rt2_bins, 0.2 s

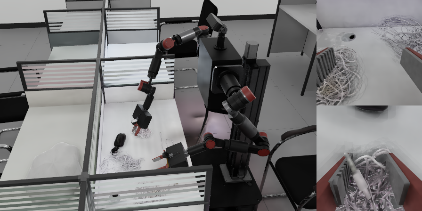R 478 5 19, 40 15 -90, 33 -94 0, 34. L 389 404 119, 92 1 -39, -1 -100 -3, 70. Camera 500 1558 1275, -9 -82 -56, -99 11 0

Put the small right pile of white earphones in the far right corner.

0 126 127 141 128 128 128 255 128 128 128 128 128 128 0
